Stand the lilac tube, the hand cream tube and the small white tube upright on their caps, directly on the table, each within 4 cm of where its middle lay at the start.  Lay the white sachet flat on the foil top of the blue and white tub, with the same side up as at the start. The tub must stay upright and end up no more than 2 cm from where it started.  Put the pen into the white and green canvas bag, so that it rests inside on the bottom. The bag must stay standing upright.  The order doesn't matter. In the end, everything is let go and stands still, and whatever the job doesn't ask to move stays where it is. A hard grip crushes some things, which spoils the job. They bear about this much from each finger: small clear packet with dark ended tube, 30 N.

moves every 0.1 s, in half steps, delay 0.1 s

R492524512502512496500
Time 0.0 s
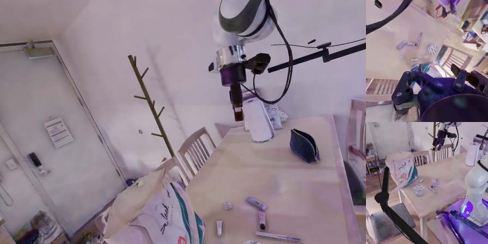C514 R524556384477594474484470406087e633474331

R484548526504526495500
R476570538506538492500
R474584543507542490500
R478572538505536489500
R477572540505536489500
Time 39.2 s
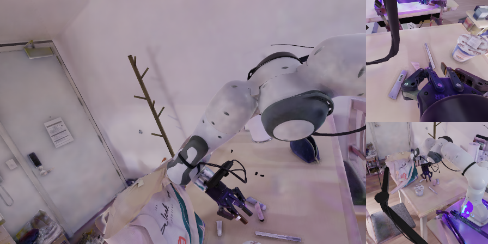C514 R507645387551571450429501429034e545535351

R503496497
R503496497
R503496497
R503496497
R503498497
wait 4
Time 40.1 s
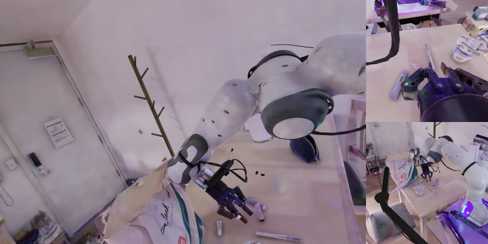C514 R507644387550570450429501430034e545534351

hold
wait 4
Re513484526
Re524472548
R496500500e537464572
R493496501498506504500e547462585
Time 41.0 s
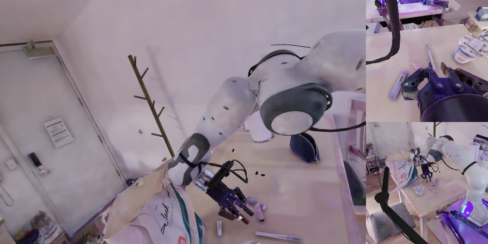C514 R508645387553570452432501427034e547532355

R494492504499508502500e550466589
R498494504499506502500
hold
R500508496
R499510493503496497500
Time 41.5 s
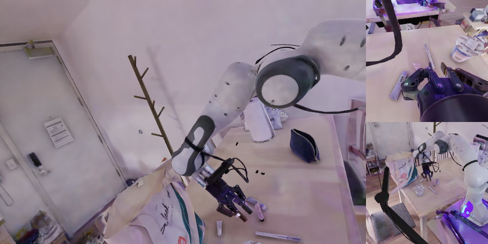C514 R507643388548570448428498431034e553528366

R498508495503496497500
R499504502
R501502507
R502502510
R500500509
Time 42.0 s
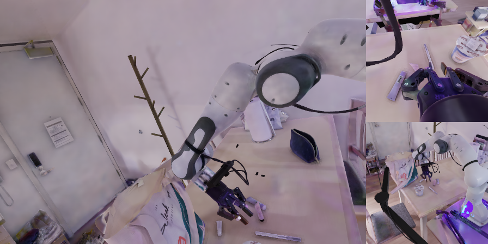C514 R507644386550570450429500429034e553528365

R501500507
R499500506
hold
hold
hold
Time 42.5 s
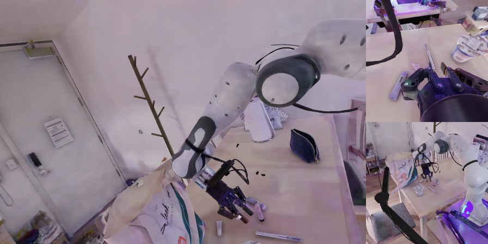C514 R507644387550571450429500430034e554528366

hold
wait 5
R503504497e502502505
R509508495497500497500e513504526
R510508493e527504547
R504502495e542502567
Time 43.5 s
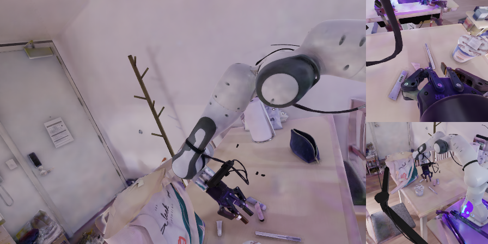C514 R508645387552570450430501428034e555528368

R495494502499504502500e550498573
R489488506502504505500e545496560
R487490505502504505500e531496538
R487496500502504505500
R489502495
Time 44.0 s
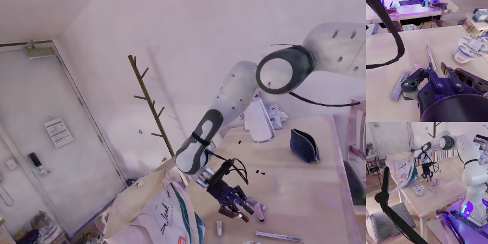C514 R508644388551569449429499429034e561529377

R491504491
R491504491
R493502492
R495502496
hold
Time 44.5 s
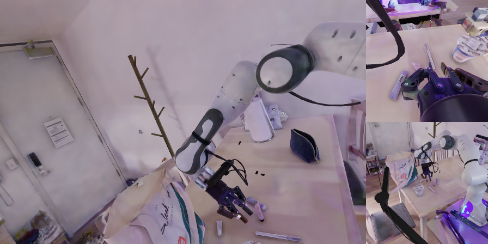C514 R507644387550571450429500429034e561529378

hold
R504500500
R505498498
R503498497
R501496498
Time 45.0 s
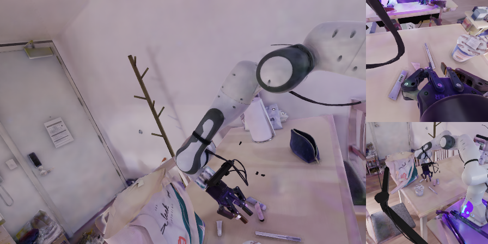C514 R507645387549571449429499430034e561529378

R501496498
R500496500
R502496501
R502496501
R502496501
R502496501
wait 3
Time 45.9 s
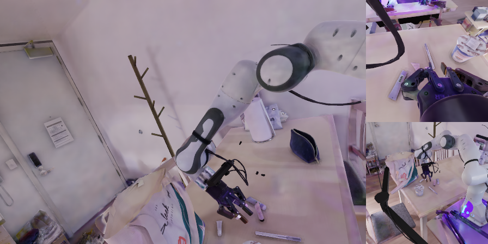C514 R507644387549571449429499430034e562528379

Re514508522
Re532520545
Re547532565
R496504500e554548575
R497508501496504500500e551558572
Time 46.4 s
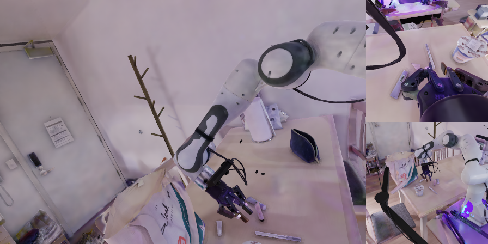C514 R507643387550572452430501429034e566530383

R500508500
R496506498
R491500500
R488492501
R491488505
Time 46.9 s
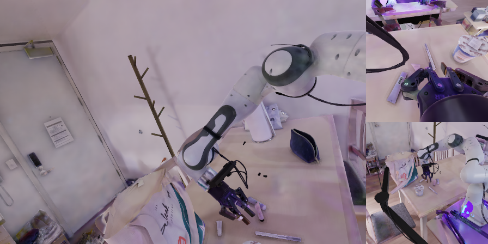C514 R508645386549570448428499430034e571535391

R495490506
R501494507
R505500504
R505502502
R504502500
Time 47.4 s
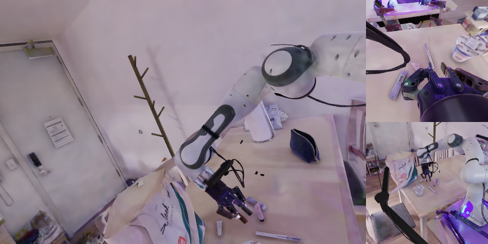C514 R507644387550571450429500430034e571536391

R504502500
R504502500
R504502500
R504502500
R504502500
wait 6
R502512496495500496500
R505526494489500491500
R507538490484500486500
R503548488482500485500
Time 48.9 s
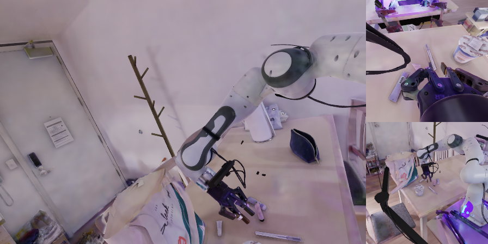C514 R510646387553567449429502429034e570539390

R497552488482500487500
R493548486483500490500
R489534491485502493500
R488526492488502497500
R490520493490502498500
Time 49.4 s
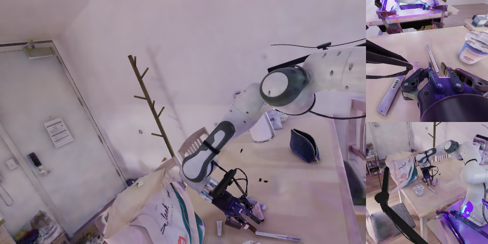C514 R511654385558560445430502429034e566549389

R494518495490502498500
R494516493492502498500
R495518491491502500500
R496518489493500501500
R495514491493500501500
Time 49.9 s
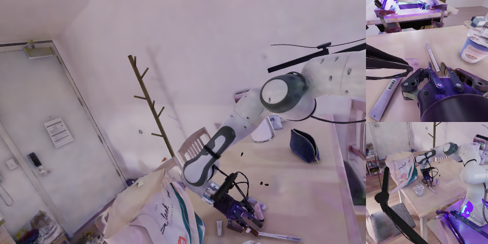C514 R512657384559558444430502429034e565553389

R492512494
R491510496
R490508498
R490506498
R490506498
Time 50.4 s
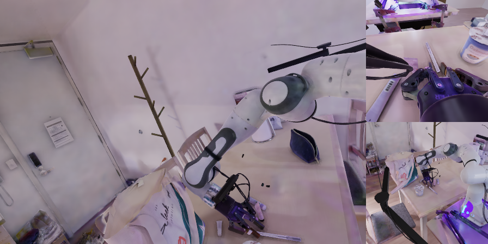C514 R513658383559558443430502429034e565554388

R490506498
R490504498
R493502497
R497500497
hold
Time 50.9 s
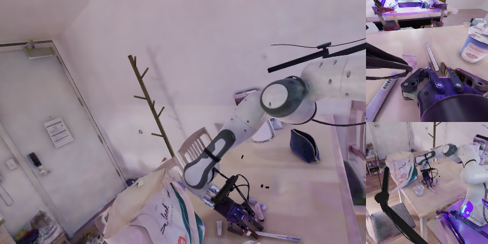C514 R511659383558557442430500429034e564556388

hold
hold
hold
hold
R502500501500500500466
R502500501500500500466
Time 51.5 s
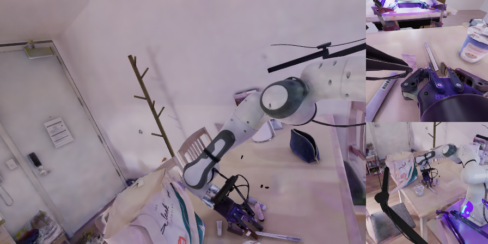C514 R511659383558557442429500429031e564556387

R502500501500500500469
R500500500502500501479
R500500500502500501488
R500500500502500501490
R500500500502500501490
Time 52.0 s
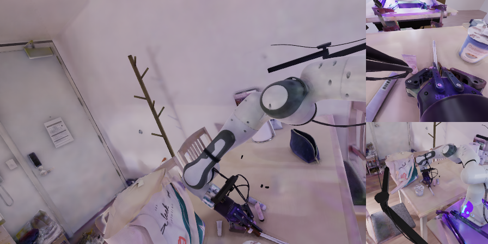C514 R511659383558557442430500429009e564555388

R500500500502500501490
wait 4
R498470499504500502490
R496442498505502504490
R491398496509502509490
R485360493514504513490
R479336488520506518490
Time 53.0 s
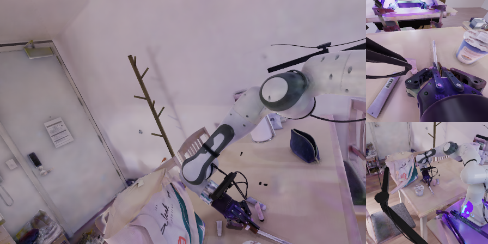C514 R508651383555562444429498429009e567546388

R479328484524506520490
R477330478529508522490
R476338476533508524490
R472344474535508525490
R469348472536508527490
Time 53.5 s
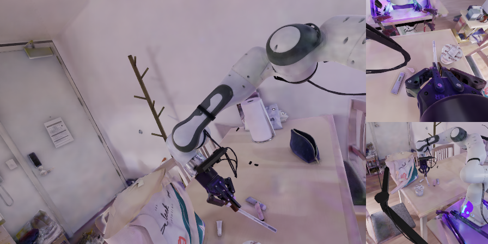C514 R499621381540579453427497432009e577519386

R461352475540508529490
R455352477541508532490
R447356482541504532490
R440356486540500533490
R429362492540494533490
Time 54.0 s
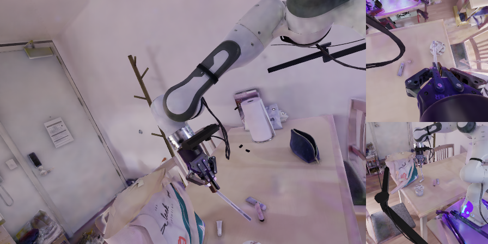C514 R486595378519594473426496433009e586497374

R421366495539490535490
R413374502537484534490
R406382508537478534490
R399392513534470535490
R391396516533466535490
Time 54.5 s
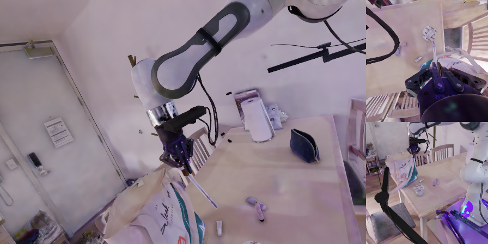C514 R470573376497600495433495426009e589488363

R387402521528462535490
R384408522526460534490
R382412523522458534490
R375416522519458535490
R378426521514460533490
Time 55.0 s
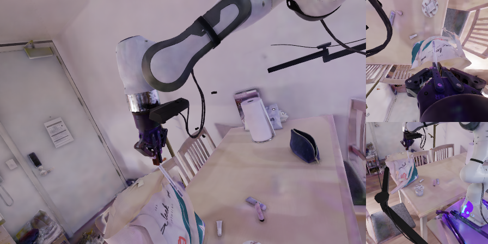C514 R451558379474596509454496411009e587488361

R385438520511464529490
R399450520506470525490
R417462517504476520490
R428470518502482514490
R434476518503486512490
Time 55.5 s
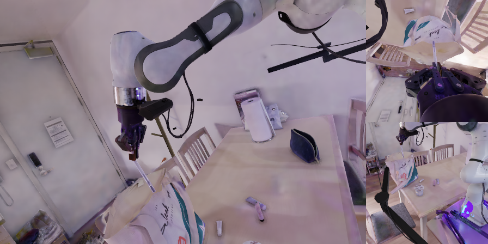C514 R437551380459591508470495405009e582492364

R440478516502488510490
R444480516502490510490
R450482517503492508490
R456484519503494508490
R458484520504494506490
